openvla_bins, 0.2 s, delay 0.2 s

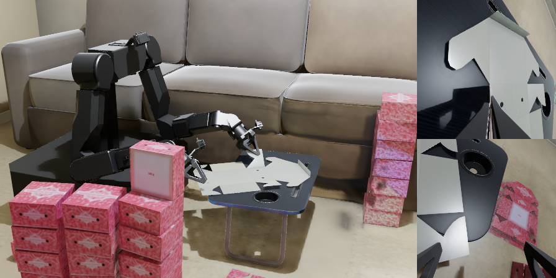R -19 143 1691, 75 66 -5, -3 -3 -100, 99. L 203 58 1981, 64 74 -20, 12 -35 -93, 2. Camera 1029, 0 -94 -34

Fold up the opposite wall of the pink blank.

147 124 118 126 129 126 227 139 127 119 146 134 124 0
